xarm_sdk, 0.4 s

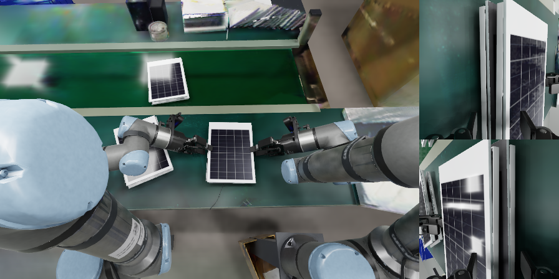R 369 -170 41, 0 82 -58, 0 -58 -82, 51. L 371 24 42, 0 -82 -57, -1 -57 82, 50. Camera 78 -4 753, 43 2 -90, 3 -100 -1
right.set_servo_cartesian([368.9, -170.5, 41.4, -125.2, 0.1, -0.1])
right.set_gripper_position(495)
left.set_servo_cartesian([370.7, 24.3, 41.6, 124.9, -0.2, -0.4])
left.set_gripper_position(488)

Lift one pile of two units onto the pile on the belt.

right.set_servo_cartesian([369.7, -156.3, 34.6, -125.2, 0.1, -0.1])
right.set_gripper_position(491)
left.set_servo_cartesian([370.4, 9.3, 35.1, 124.9, -0.2, -0.4])
left.set_gripper_position(498)
